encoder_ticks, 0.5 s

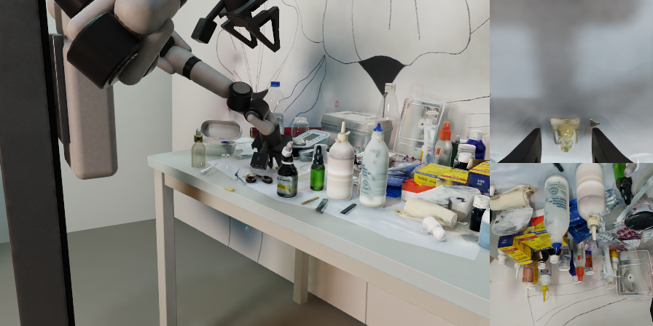R joints 51 82 115 -136 24 -66 -92, 281 -253 369, 57 1 -82, 2 100 3, 89. L joints -47 19 -74 -76 -62 12 -69, 517 72 13, 36 28 -89, -60 80 1, 27. Camera -205 -1116 401, 45 85 -27, 89 -46 1
2623,2976,3357,503,2327,1295,1002,89,1519,2262,1207,1179,1340,2186,1268,27

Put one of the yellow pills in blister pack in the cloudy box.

2623,2976,3357,503,2327,1295,1002,89,1521,2267,1211,1177,1343,2171,1279,15
